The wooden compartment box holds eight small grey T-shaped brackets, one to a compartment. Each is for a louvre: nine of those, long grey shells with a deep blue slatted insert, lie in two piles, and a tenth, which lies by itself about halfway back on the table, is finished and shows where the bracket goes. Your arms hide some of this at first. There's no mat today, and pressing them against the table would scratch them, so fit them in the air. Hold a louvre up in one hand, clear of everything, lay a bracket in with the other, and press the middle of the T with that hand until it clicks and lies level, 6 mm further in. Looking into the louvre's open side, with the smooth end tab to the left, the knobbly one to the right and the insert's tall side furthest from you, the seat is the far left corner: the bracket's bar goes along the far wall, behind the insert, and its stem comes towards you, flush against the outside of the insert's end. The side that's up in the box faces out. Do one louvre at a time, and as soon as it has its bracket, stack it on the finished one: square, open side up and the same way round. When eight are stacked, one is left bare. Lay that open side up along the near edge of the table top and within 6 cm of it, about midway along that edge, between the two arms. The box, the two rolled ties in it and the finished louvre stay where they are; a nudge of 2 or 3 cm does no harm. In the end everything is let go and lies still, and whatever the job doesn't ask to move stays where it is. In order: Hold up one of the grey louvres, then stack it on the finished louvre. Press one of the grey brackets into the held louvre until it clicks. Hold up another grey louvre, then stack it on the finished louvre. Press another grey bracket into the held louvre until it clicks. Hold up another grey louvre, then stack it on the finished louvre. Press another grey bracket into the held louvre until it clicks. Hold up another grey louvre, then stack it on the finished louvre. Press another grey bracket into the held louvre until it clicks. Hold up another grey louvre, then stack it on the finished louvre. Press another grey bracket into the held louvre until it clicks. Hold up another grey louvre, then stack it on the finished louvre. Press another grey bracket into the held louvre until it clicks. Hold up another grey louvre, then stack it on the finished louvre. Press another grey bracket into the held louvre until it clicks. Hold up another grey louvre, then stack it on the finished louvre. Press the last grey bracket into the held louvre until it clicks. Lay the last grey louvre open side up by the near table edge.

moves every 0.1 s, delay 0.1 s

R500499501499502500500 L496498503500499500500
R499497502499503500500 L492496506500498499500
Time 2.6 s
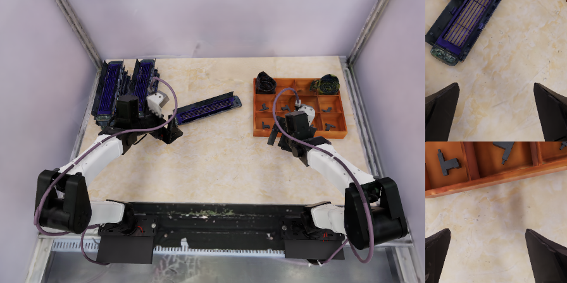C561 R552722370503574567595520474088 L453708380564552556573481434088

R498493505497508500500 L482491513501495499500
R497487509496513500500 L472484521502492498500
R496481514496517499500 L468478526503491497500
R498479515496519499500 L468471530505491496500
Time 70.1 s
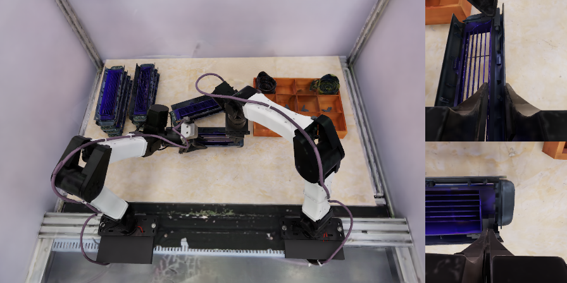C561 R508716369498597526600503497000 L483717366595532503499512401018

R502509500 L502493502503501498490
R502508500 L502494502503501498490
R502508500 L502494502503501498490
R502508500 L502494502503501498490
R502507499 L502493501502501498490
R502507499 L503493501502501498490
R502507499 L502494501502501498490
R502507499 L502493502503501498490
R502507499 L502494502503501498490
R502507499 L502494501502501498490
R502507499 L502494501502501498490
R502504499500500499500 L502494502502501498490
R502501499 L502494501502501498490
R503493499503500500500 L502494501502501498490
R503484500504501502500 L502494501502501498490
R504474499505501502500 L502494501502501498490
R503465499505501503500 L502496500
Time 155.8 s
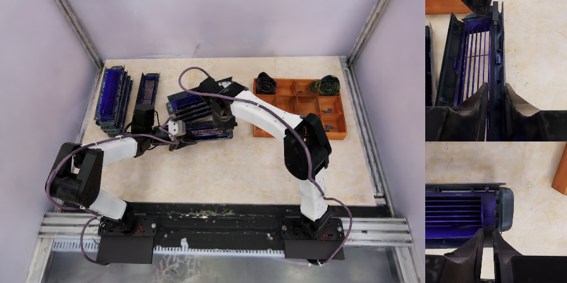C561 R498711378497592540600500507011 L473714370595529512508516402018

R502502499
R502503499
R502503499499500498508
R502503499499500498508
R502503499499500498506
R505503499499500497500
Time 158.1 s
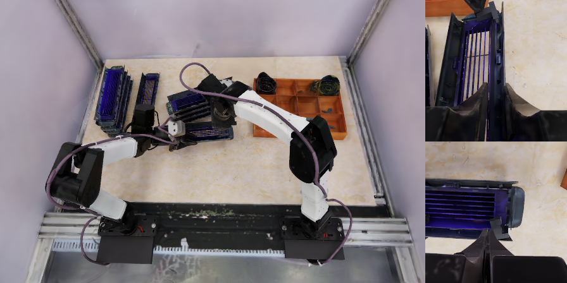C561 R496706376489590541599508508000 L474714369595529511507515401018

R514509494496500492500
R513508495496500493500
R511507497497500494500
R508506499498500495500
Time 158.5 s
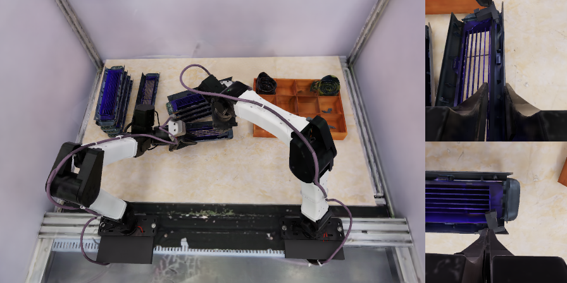C561 R497707375492592539600506508000 L473715370595529512508515401018

R506503502500500497500
R504500503
R502497504
R500497503
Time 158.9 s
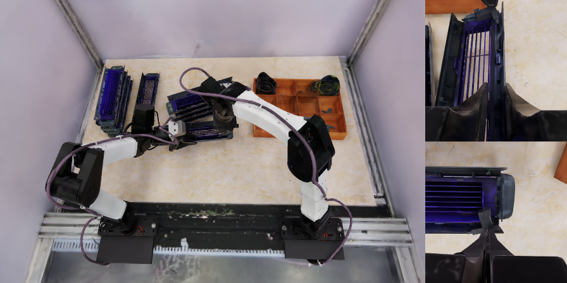C561 R499709374495593537600502508000 L473715370595529512508515401018

R499498502
R499497502
R499498502
R499498502
R498498501
R498498501
R498498501
R499498501
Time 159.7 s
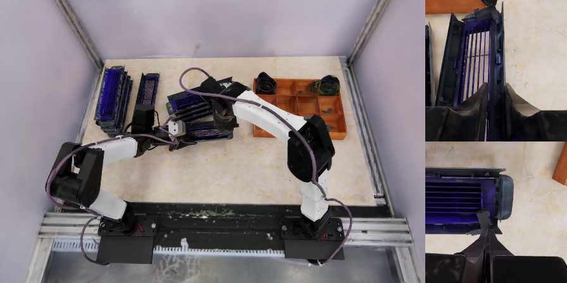C561 R499709374496593537600501508000 L473715370595529512508515401018

R499498501
hold
hold
hold
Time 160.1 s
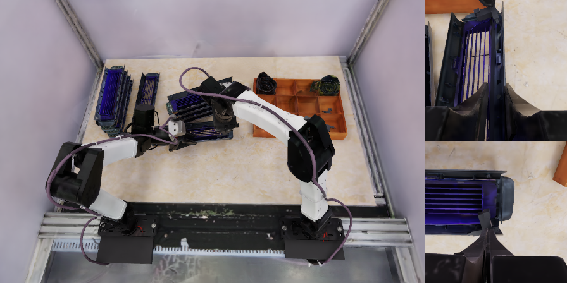C561 R498708375495592538600502508000 L473715370595529512508515401018

hold
R500498500
R500497500
R500496500
R500495500
R500495499501500501527
R501496499500500500527
R501497498500500500522
R501497498
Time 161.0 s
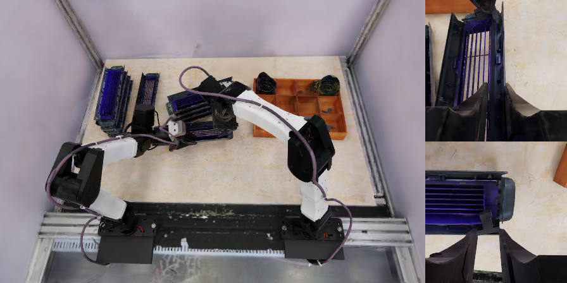C561 R498708375495592539600502508026 L473715370595529512508515401018

R501497498
R502498499
R502498499
R500500503501501500500
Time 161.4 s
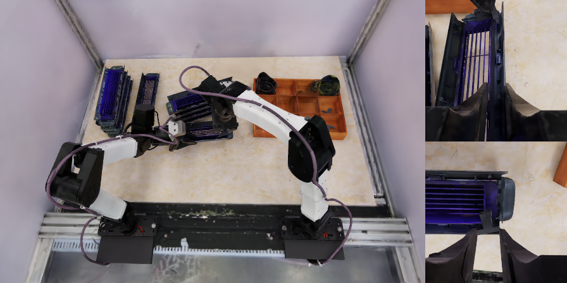C561 R498707375494592539600503508027 L473715370595529512508515401018

R498503506502501500500
R497504508503501500500
R496507509503501499500
R495510510
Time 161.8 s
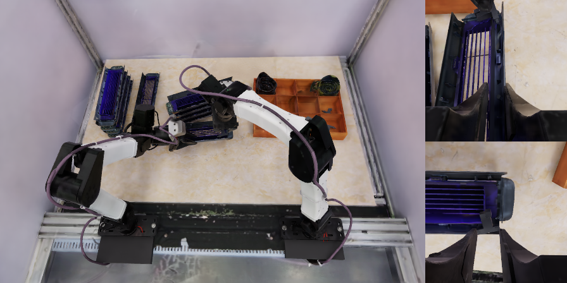C561 R498707376494591540600503508027 L473715370595529512508515401018

R496511509
R496514507
R496517506499501498500
R497517504
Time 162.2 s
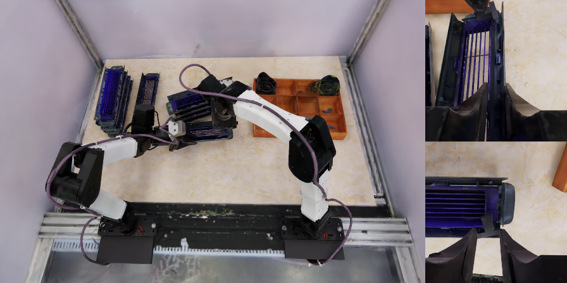C561 R498706377494591542600503508027 L473715370595529512508515401018

R498517504498501497500
R498517504498501497500
R498516504
R498516503
R498515503
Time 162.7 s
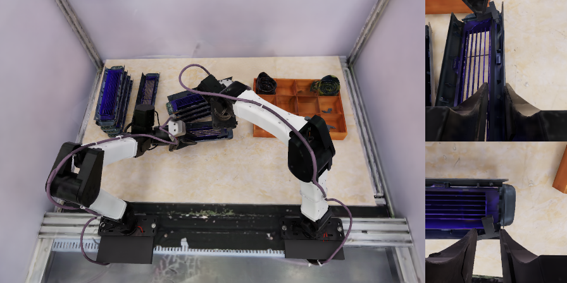C561 R497707377494591542600503508027 L473715370595529512508515401018

R499514502
R499509502
R499502502
R498498502
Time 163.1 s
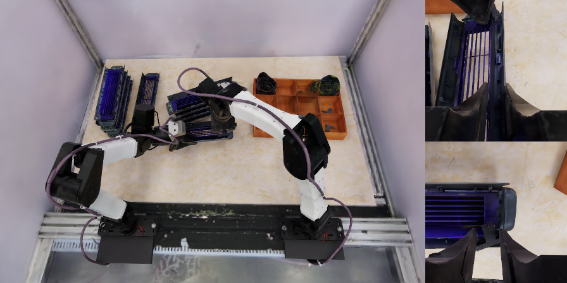C561 R497711377497592540600500508027 L473715370595529512508515401018

R499498501
R499498501
hold
hold
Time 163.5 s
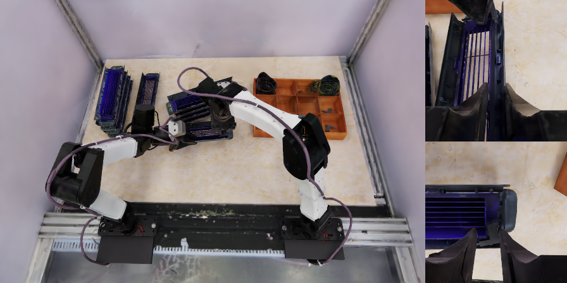C561 R497711378497591540600500507027 L473715370595529512508515401018

hold
R502499500501500499500
R505500501502501498500
R505502501501501497500
R505504500
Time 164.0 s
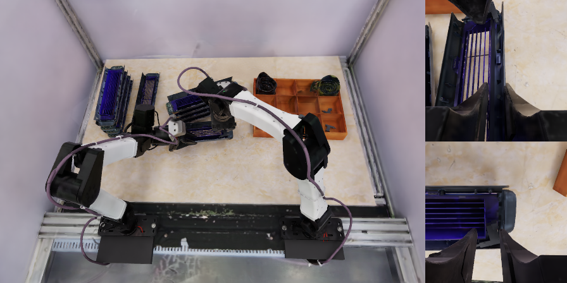C561 R498711378498591542600500507027 L473715370595529512508515401018

R504504499
R503504498
R503505498
R503505498
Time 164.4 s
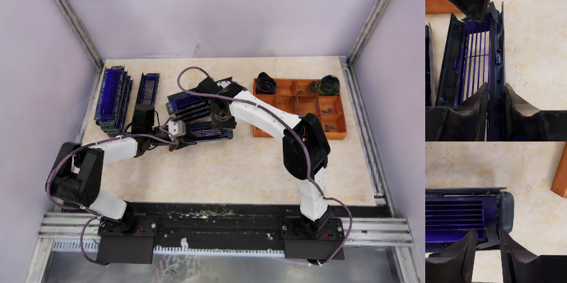C561 R498711379498591542600499506027 L473715370595529512508515401018

R503504498
R503504498
R502504498
R503504498
R502504497
R502504497
R502504498
R502503499
R501502499
hold
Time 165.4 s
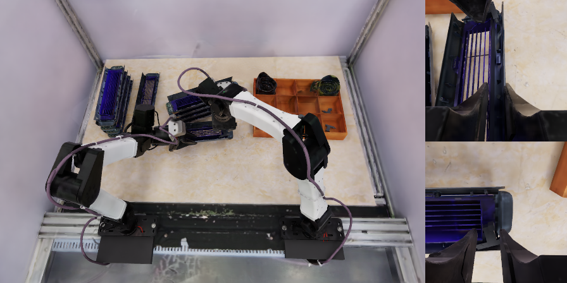C561 R498711378499591542600498506027 L473715370595529512508515401018

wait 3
R500501500
R500502499499499499500
R501502499
R501503499
hold
hold
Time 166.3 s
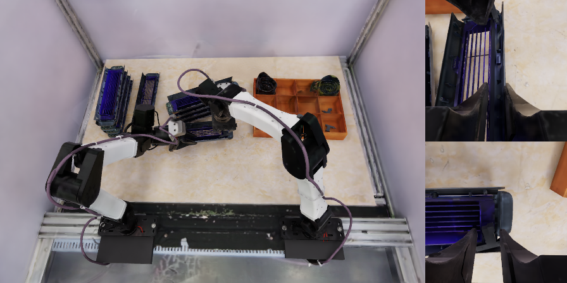C561 R499713378500591541600497506027 L473715370595529512508515401018

R500499500500500500481
R499499500500500500481
R499498500500500500487
R502499500499500499494
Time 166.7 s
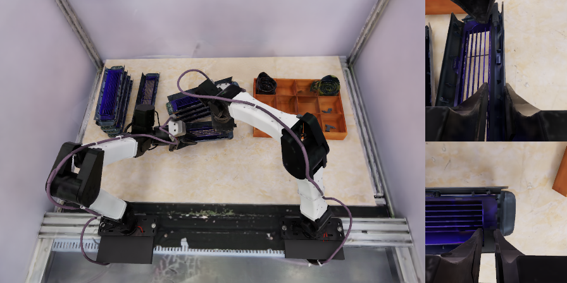C561 R498713378499591541600498506014 L473715370595529512508516401018

R502499500499500499495
R502499500500500499495
R502499500
R502499500
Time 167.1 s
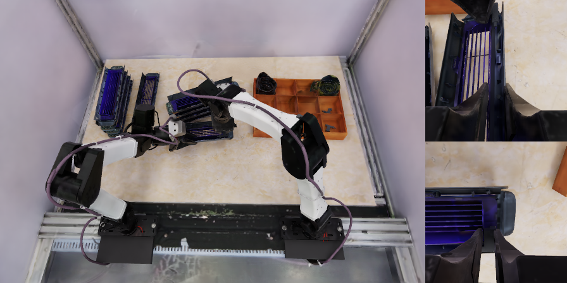C561 R498713378499591541600498506014 L473715370595529512508516401018

R502499500
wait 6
R500499501500500500514
R500499501500500500505
hold
R497498502501500502495
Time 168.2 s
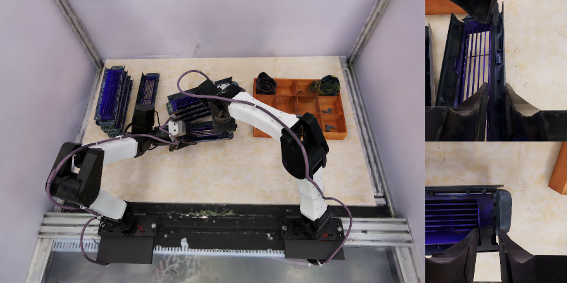C561 R499713377501592540600496506022 L474714369595529512507516401018

R498499502
R498499502
R498499502
R498496502
R498493501502500503500
R499484501504500504500
R499476501505500506500
R499472501505500507500
R499469500505500508500
R500473497499499509500
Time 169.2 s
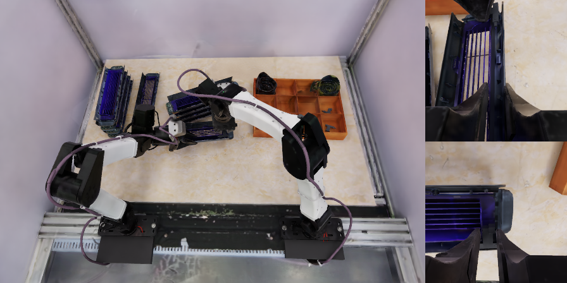C561 R499711378500591541600498506019 L474715369595529512507515401018

R501480493492499510500
R500489491489498509500
R497495489488497508500
R494499487490496507500
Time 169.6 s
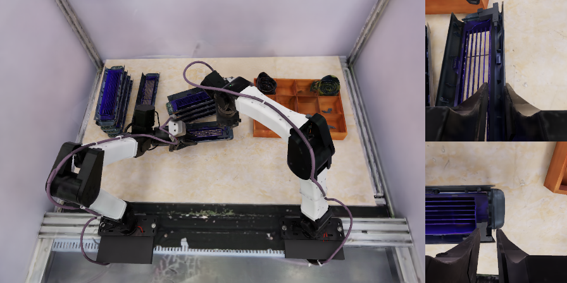C561 R501707379496592538600502505019 L473715369595529511507515401018

R491503488492496505481
R491506490493497504481
R491506492494498503490
R492505493495498503500
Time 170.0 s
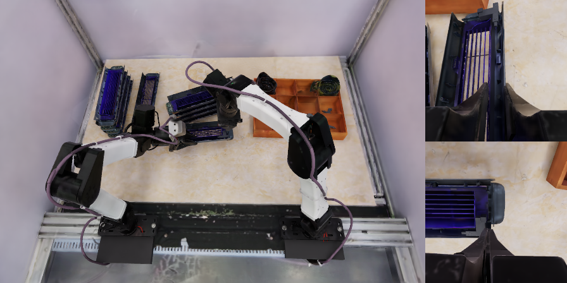C561 R502707377495594534600504506000 L473715369595529511507515401018

R492502494496498504500
R491500494497498504500
R491499494497498504500
R492499495497498504500
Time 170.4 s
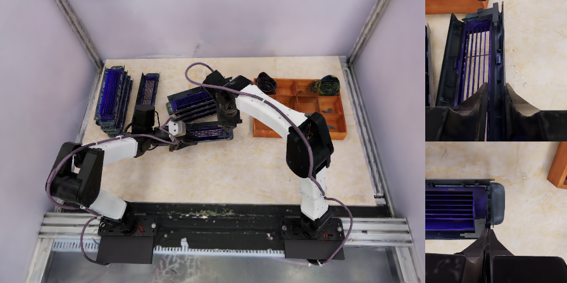C561 R502708377495594533600503506000 L473715369595529511507515401018

R492499495497498504500
R494499496498499503500
R496500498
R498500499
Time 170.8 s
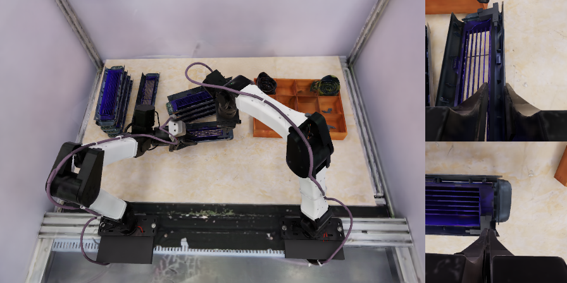C561 R500708376492595530600507507000 L473715369595529511507515401018

hold
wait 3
R500504500499500499500
R500506499498500499500
R499511498496500499500
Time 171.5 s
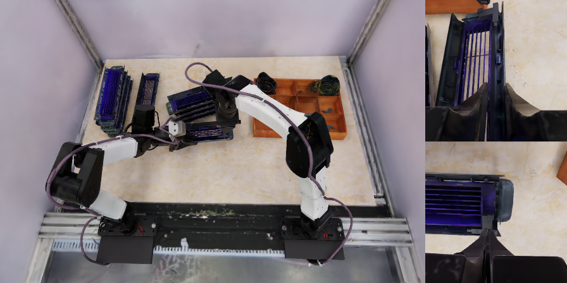C561 R499709376491595529599507507000 L473715369595529511507515401018

R499513497496500499500
R499510497497500499500
R499509497497500499500
R499510498497500499500
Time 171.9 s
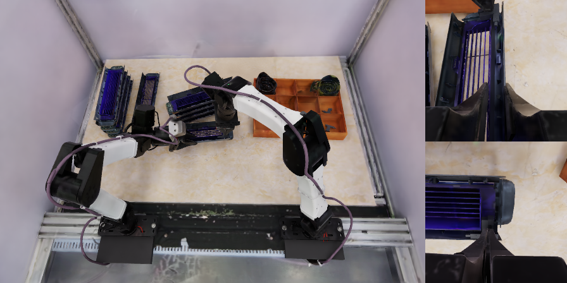C561 R499711375492596527600506507000 L473715369595530512508515401018

R499513498496500499500
R500513497496500498500 L500498500
R500514496496500498500 L501497500
R500515496496500498500 L501496500
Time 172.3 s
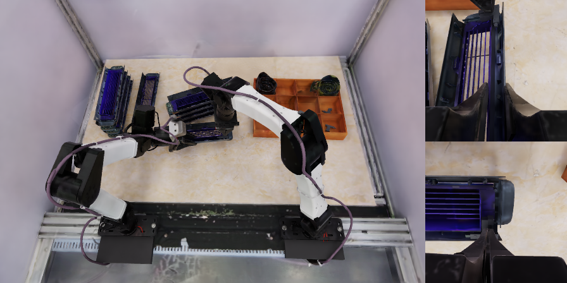C561 R499713376493596526600505507000 L473716369594531512508514401018

R501513496496500498500 L502496500
R501512496497500499500 L502495500
R501510496497500499500 L502494500
R501510496497500499500 L502494501
